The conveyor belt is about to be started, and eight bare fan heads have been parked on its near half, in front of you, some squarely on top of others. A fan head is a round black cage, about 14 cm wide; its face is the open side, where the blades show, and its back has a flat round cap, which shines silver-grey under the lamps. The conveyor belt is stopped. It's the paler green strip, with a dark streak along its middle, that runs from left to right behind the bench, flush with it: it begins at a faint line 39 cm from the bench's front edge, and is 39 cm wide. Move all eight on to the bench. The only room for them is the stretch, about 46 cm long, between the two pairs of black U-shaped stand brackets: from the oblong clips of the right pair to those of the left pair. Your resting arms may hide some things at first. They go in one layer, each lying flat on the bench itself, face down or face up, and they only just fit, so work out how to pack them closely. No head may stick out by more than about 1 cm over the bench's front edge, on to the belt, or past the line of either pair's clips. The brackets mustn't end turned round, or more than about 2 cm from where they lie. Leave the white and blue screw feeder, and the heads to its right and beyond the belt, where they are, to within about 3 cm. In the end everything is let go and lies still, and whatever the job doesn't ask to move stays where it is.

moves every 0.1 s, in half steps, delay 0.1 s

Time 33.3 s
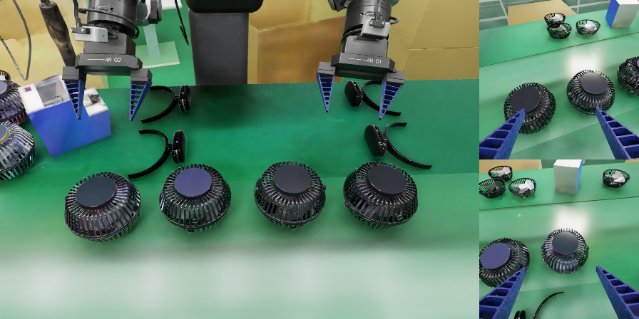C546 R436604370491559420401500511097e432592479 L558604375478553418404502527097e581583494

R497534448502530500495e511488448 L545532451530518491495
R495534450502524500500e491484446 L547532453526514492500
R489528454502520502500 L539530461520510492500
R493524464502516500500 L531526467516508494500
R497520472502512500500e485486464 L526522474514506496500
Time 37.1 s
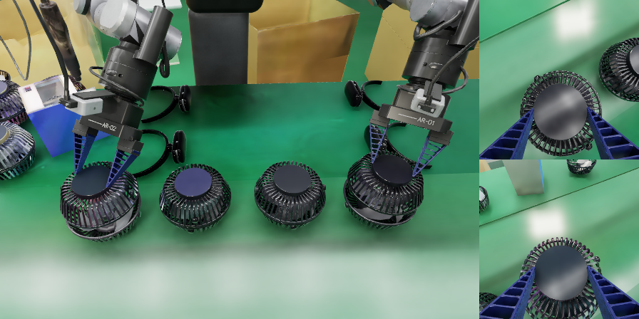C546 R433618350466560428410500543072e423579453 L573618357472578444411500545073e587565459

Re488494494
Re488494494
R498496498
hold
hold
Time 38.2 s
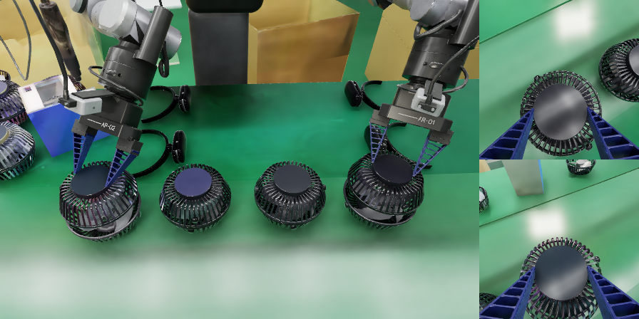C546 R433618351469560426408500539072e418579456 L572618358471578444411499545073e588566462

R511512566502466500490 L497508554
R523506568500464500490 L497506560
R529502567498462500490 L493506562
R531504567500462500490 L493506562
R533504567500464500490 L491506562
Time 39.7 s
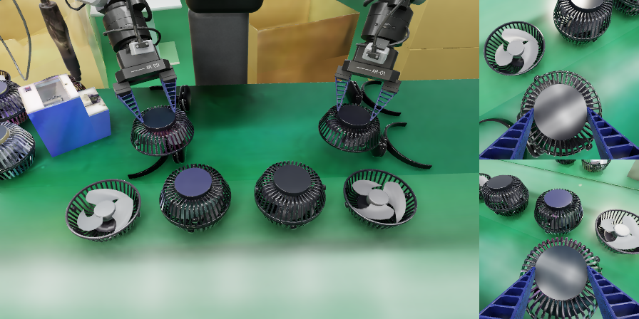C546 R459620399541560432415500448072e381566488 L565622404472578444411500546073e595572505

R539502563500470500490 L487504560
R539502565500470500490 L489504562
R539500563500470500490 L489504562
R539500565502472500490 L489504562
R539500563500472500490e492486502 L487504560500502500490
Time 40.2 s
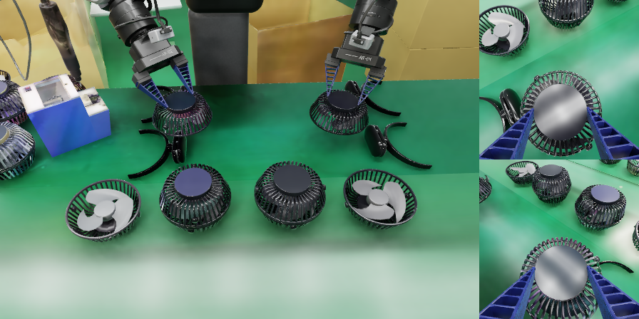C546 R468620415557561445431500428072e376559488 L562623419471578444411500546073e592570521

R541500561500474498490e494490502 L487504560
R539500563502476498490 L487504562
R539500563500474500490 L489504562
R541498563500474500490 L489506562
R539502563500478500490 L489508562
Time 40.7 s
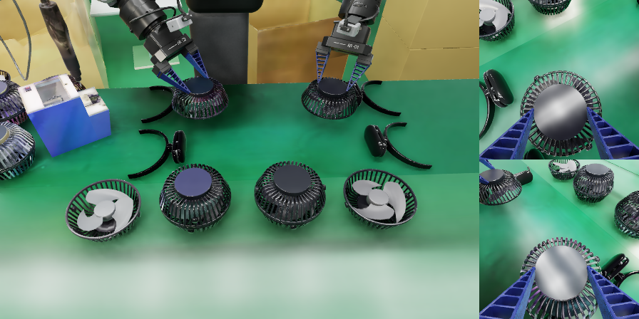C546 R478620431569561460450500414072e374556487 L559624435471578444412500547073e586564537

R539502563500478498490 L491510562
R535510565502480498490 L493516560
R533516563500482498490 L495520560
R527528562500484498490 L495526560
R519540560502486500490 L499532558
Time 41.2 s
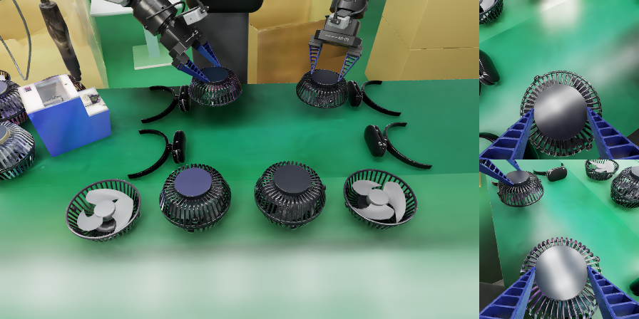C546 R486623447575560472466499406072e375558488 L558627449471577444412501547073e579555550

R505552550502492500490 L505542552
R497558540 L509546544
R491556530 L511540532
R490544522 L508532524
R494530514 L506524516
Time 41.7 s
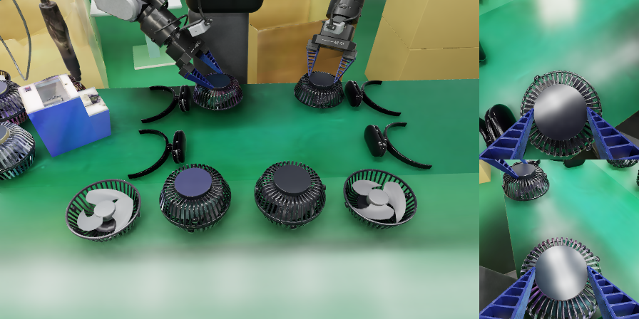C546 R485636456576560475469500405072e377561493 L560636458471578444411501546073e575550555

R496522510 L504520514
R500512504500498500516 L502512508500500500516
R502506502500498500516 L500508506502500500516
R502502502500500500512e502504508 L500504504502500500512e516492496
R500500502e502502512 Le518490496
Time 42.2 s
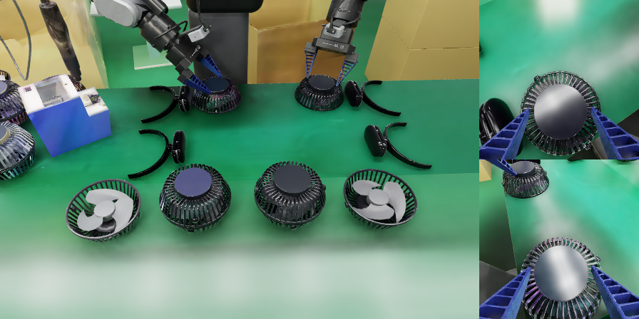C546 R485639457576561476470500405087e377561494 L560638459471578444411500546087e576548555

R500484500 L498486504
R502466500 L498470504
R500450500 L500450500
R500440500 L500440500
R500462500 L500462500
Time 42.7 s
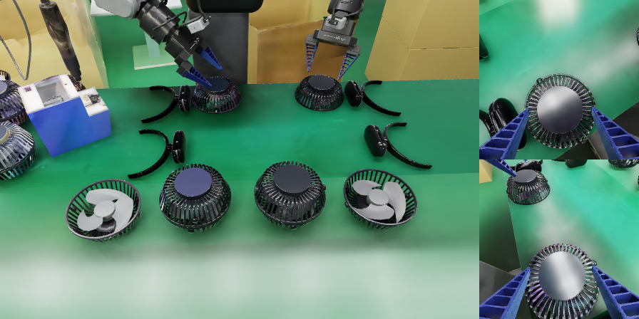C546 R485630457576561476470500405087e376559494 L560630460471578444411500546088e577544555

R500486500 L500488500
hold
hold
hold
hold
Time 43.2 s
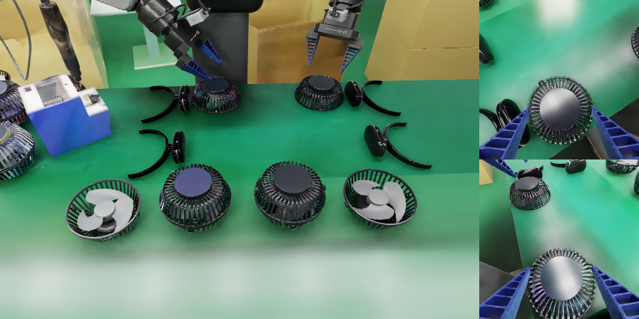C546 R485628457576560476470500405087e375558494 L560628460471578444411500546088e578541556

hold
hold
hold
R498498478500508500500 L492498478498504502500
R497494456500516500500 L485494456498506502500
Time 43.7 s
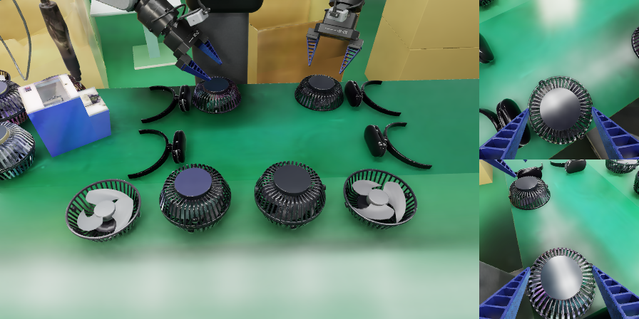C546 R484628456575561475468500405087e375559495 L560628459470578445412500547088e579544554

R499490440498518498500 L481492438498506500500
R499488436498518498500 L477488430496508500500
R497490432500520500500 L475486426494508502500
R499488430500520500500 L477488428496508502500
R497488430498518500500 L479490430498506502500
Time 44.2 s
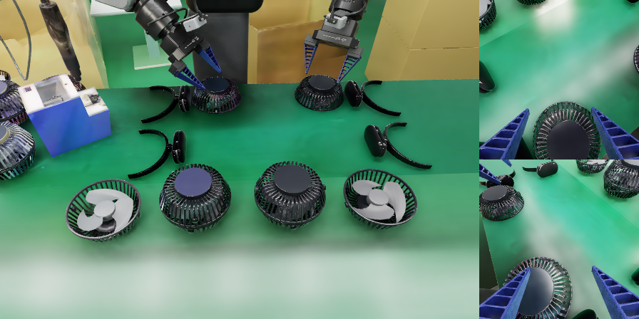C546 R484626440570561462452500412087e379563494 L554626442466576445414500552088e585557543

R497490430498518500500 L479490430496506500500
R497490430500520498505 L479490430496508500500
R499488430500520498505 L479490430498508502500
R497490430500520500500 L479490430498506502500
R497490432498518500500 L479492430498506502500
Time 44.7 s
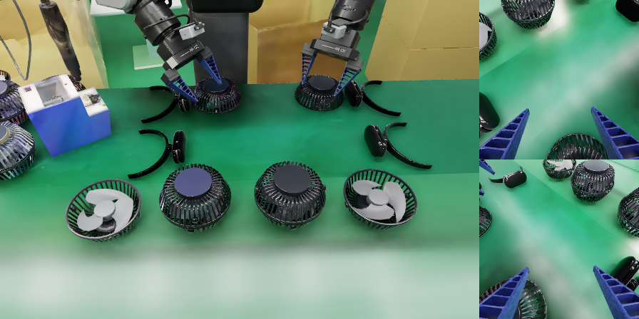C546 R482624423562561451438500422091e384570490 L549623425462575445417500556088e591568525

R497490432498518500500 L479492430498506500500
R497490430500520500500 L479492430498506500500
R499488428500520498500 L477490430496508502500
R497488430498518498500e540532479 L479492430498508502500
R495490430498518500500e542530479 L481492432498506500500
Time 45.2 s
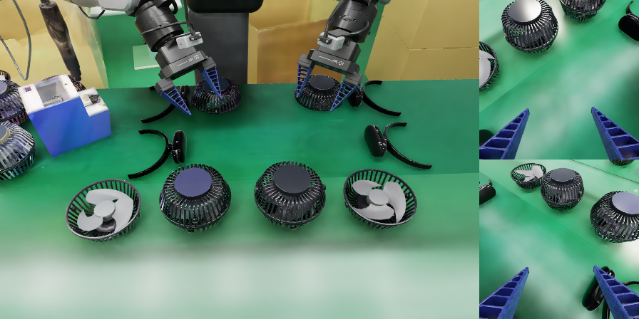C546 R481621406553561441426500433091e392577484 L543621408458573446421500561088e592575506

R497492430500520500500 L479492430498506502500
R497490430498520500500 L477492430498506502500
R497490430498520500500 L477492430498506502500
R497492432500520498500 L477494432498506502500
R499490430500518498500 L477494432498506502500
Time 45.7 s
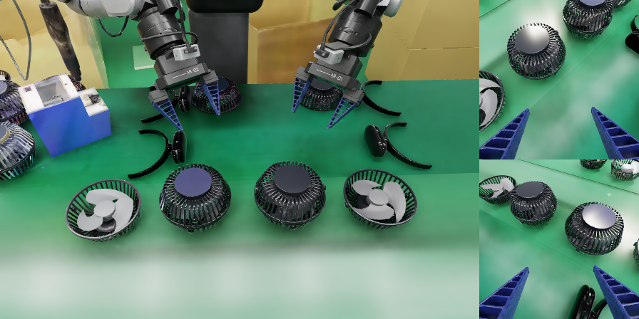C546 R480619389542560432415500447091e403583477 L538619391455572447424501565088e590577487

R497492430500518500500 L477494432498506502500
R497492430500520500500 L477494430500506502500
R497494432500518500500 L475496430500506502500
R497496432498514500500 L475496432
R497496440498512500500 L479496440498504502500
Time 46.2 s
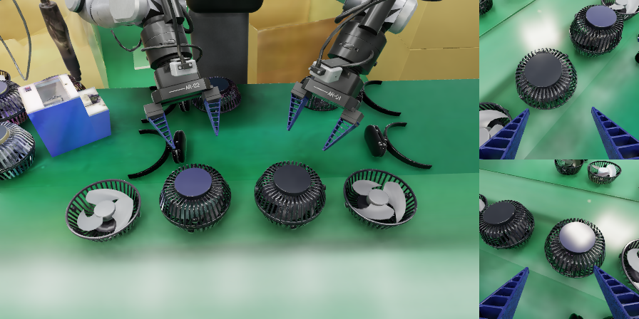C546 R479618372531560427408500461091e412584468 L533618374452571449428500569088e585575471

R499498450500510500500 L481498450
R499498460500508500500 L485502460
R497500468500506500500 L485502468500502502500
R500500474500506498500 L490500474
R502500478 L492500478
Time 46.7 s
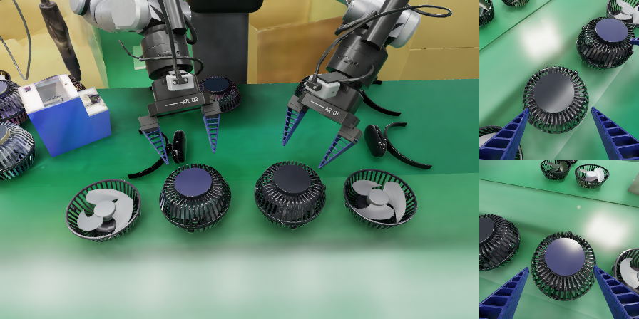C546 R478618362526561425406500467091e417583461 L530618364450570449429501570088e580574462

R504500482 L490500482500502502500
R504498486500502500500 L490500486
R504498488 L492500488
R502498488500502500500 L492500488
R502500486500504500500 L492500488
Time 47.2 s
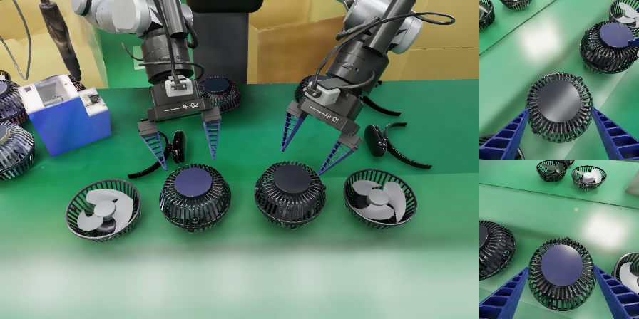C546 R477619359524561424405499469091e419582459 L529618360449570449429500571088e578572459

R504498488 L492500490
R502500494 L494500494
L494498498
L494498500
R504498500 L494498500
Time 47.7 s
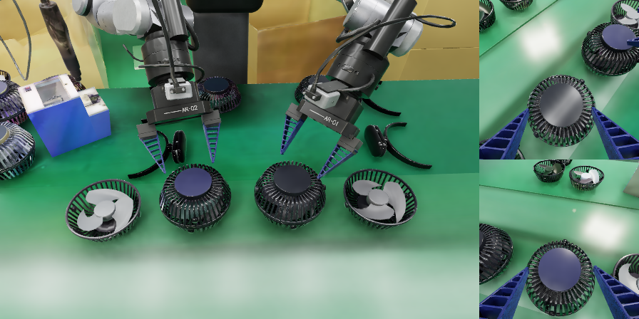C546 R477619357523561424405499470091e420582458 L529618359449570449429500571088e577572457

R504498500 L494500500
L494500500
L496498500
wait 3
R504514492 L492512492
R506528484 L486526486
R502536490 L490536490
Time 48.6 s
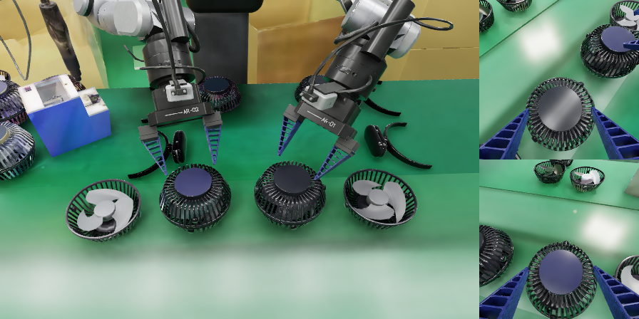C546 R478621356524560424405500470091e421582458 L526620358449569449430500571088e575572457

R500536496 L498536496
R500528500 L502528498
R498524504 L502520500
R500514502500500500469 L502512500500502500472
R500510504500500500469e488494494 L502506502500502500472
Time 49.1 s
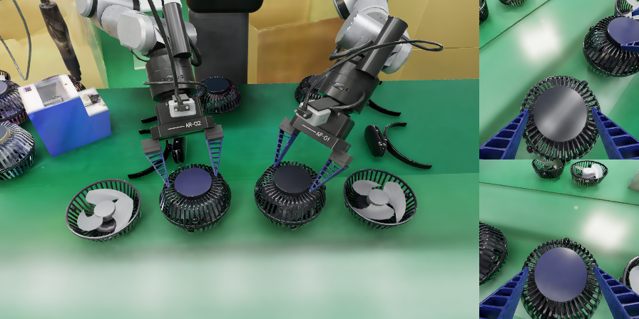C546 R478626355524560424405500470080e422582458 L526626357448569450430500572077e573573456

R500504502500500500480e486492492 L502502500500500500483
R498502502502498500489 L502500500500500500489
R498490502502500500489 L502488500500500500489
R498478502500500502489 L502476500500500500489
R500460500 L504458498
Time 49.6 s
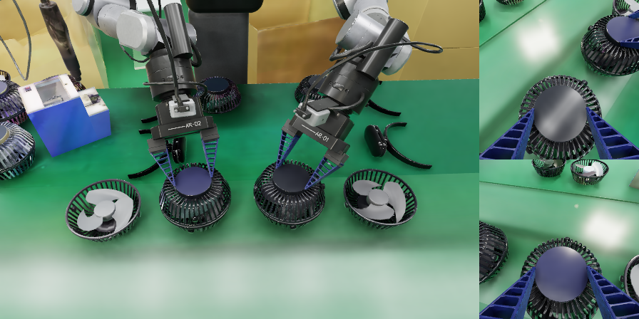C546 R479625356524561424405500470072e420581457 L525625358448570450430499572072e573573456

R498448498 L504446496
R498464496 L504462494
R498486496 L504484496
L504498498
L504498498
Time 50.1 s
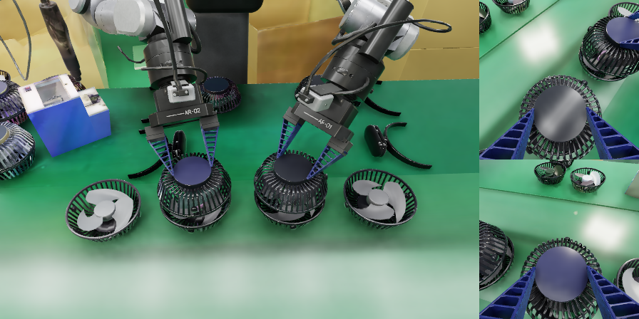C546 R479618355524560424405500470072e419580456 L526618357448569450430500572072e575572456

L504498498
L504498498
L504498498
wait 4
R506494516500494500490 L500502524
R513490532500486500490 L499504548500502500490
R519492546500480498490 L497508566502506500490
R521494552500478500490 L495506570
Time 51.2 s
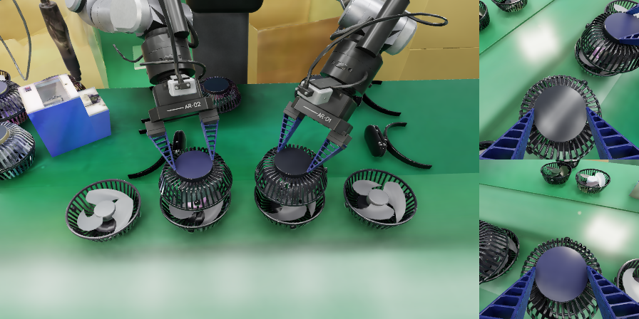C546 R480617360530560426407500462072e416580457 L526619365448570451432500573072e578574461

R523498554500478500490 L495506572500504500490
R525502554500478500490 L495508574500506500490
R523506554500480500490 L495508572500506500490
R525506554500480500490 L495508574
R525510556500480498490 L495510574500506500490
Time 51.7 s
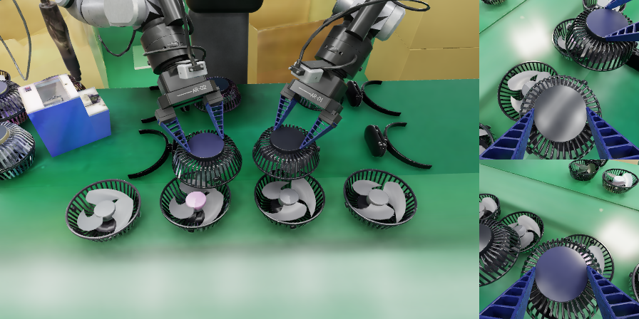C546 R486617373543560433416499446072e408579462 L525620383446570453434500575072e584578475

R523512554500480498490 L495510572500506500490
R523516554502480500490 L495508572
R523514554500480500490 L495508572500504500490
R523514554500482500490e488504522 L495508572
R523518554502482500490e490506522 L495510572500504502490
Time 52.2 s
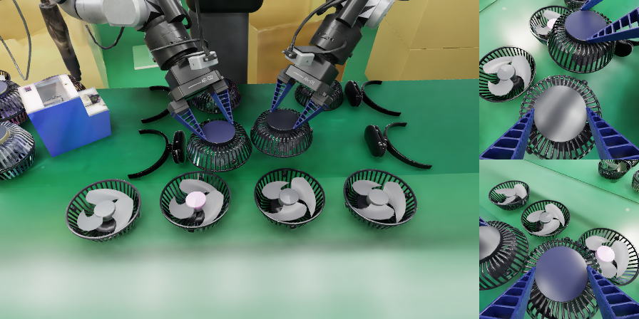C546 R491620386554560441427499432072e403579466 L525623401445570455437501578072e588579491

R525516554502482498490 L495510574500506502490
R523516554500484500490 L495510574
R521516554500484500490 L495508572500504500490
R525514554500484500490 L493508574
R525516554502484498490 L493508572500504502490
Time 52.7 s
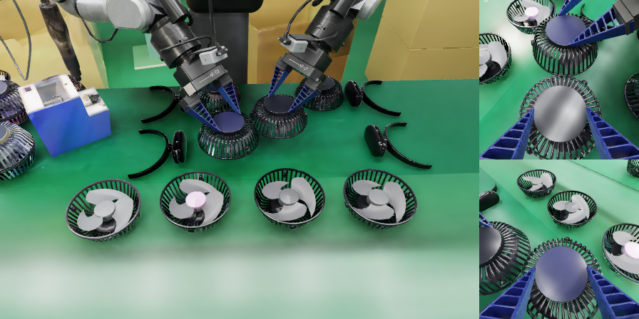C546 R496624399562561450438499422072e400579471 L524625419443570457440501580072e590576507

R525516556502484498490 L491508572
R523518556502486500490 L493508572502502502490
R525518556500488500490 L491506574500504502490
R525520556500488498490 L491508572
R525520556502490498490 L493512572
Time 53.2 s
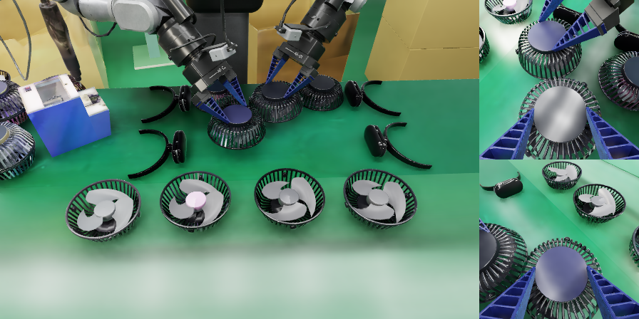C546 R501629412567561457447499415072e399580475 L524628436442570458443501582072e590570524

R521524554502494498490 L489514574502502502490
R521526554502496498490 L491518574
R517528550 L493524570
R513528540 L495532566
R509526528 L495534552
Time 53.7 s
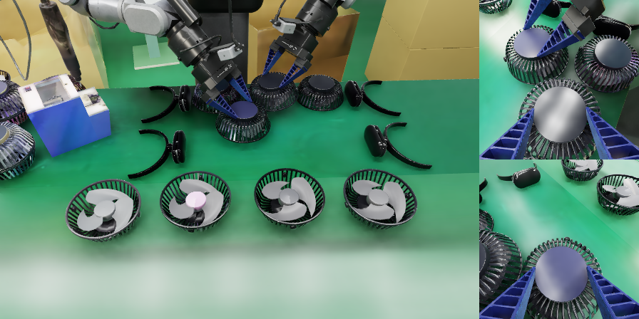C546 R505635423569561460450500413072e400583481 L522633453441569459444501583072e588562537

R504522522 L497534540
R504516516 L496524524e518486496
R504514514 L498520518e524486488
R504508508500498498517 L498512512502502500517
R504504504500498498517 L498510510502502500517
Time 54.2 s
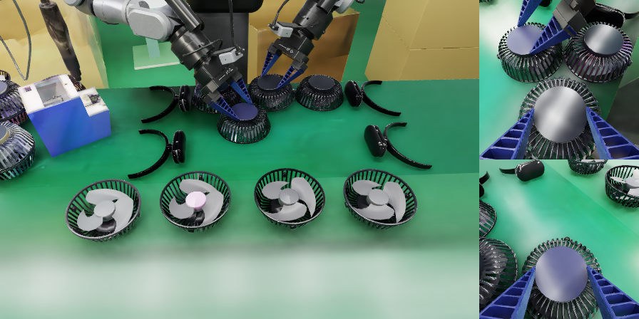C546 R505639426569560460450500413075e401584485 L522638458441569459443501582075e590558539

R502504504500500500512e504504510 L498504504502502500512
R500502504e506504510 L498502504
R500484504 L498484502e514486496
R502468500 L498468502e516478500
R502450498 L496450502
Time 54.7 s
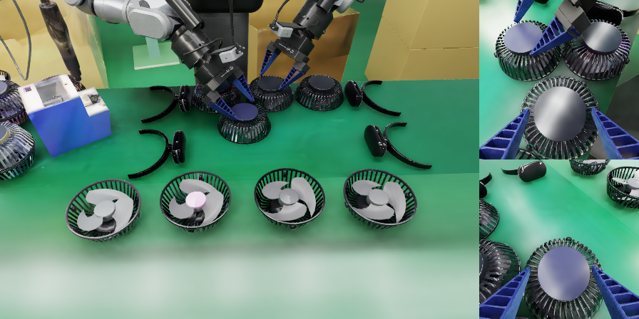C546 R505636427569560460450500413087e401584486 L522636458441570460444500583087e591556538

R500440500 L500440502
R500460500 L500460502
R502486500 L498488502
hold
hold
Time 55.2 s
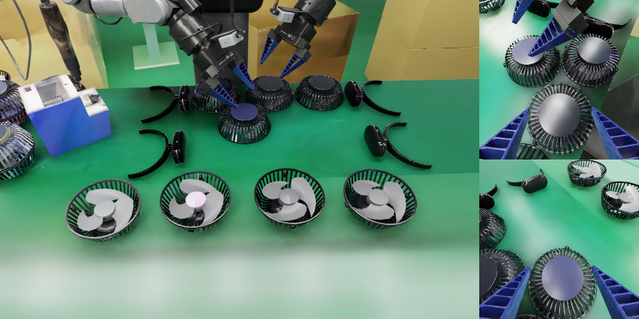C546 R505628426569560460450500413087e400583485 L522628459441570460444500583087e592554539

hold
R484500484502510502494 L502500480500496500494
R467500467502522502494 L501500458500492500494
R459498455500526500490 L505500438498490500490
R455500455502526500493 L505500432498492500493
R451502451502526502490 L507500430498492500491
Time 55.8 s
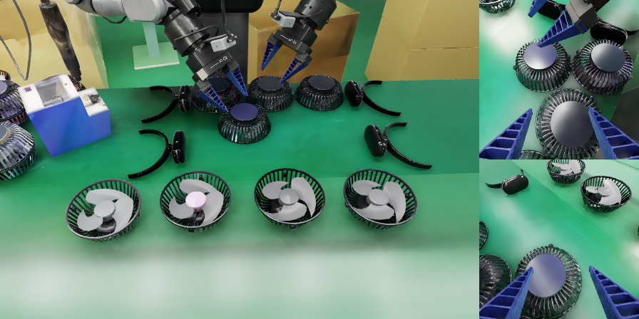C546 R497628418561561450437500423076e401584488 L522628449443570457440500580076e591561534

R453500451502524502494 L505500430498492500494
R453502451502524502491 L505500430500492500490
R451502449502526502493 L505500430500492500493
R451502451502526502490 L505500430498492500490
R451502449502526502493 L505502432498492500493
